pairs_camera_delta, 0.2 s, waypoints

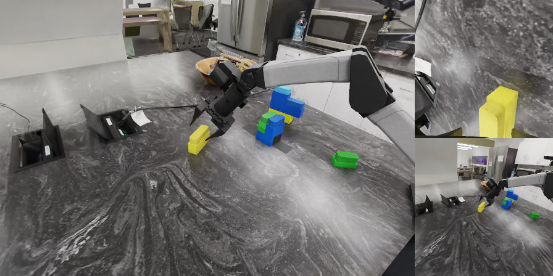R -24 -24 718, -54 49 68, 70 71 4, 68. Camera 460, 2 -81 -58

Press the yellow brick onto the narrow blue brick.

position x=-2 y=+17 z=+9 rotation rx=-0.1 ry=+0.6 rz=-1.4 grip=-1
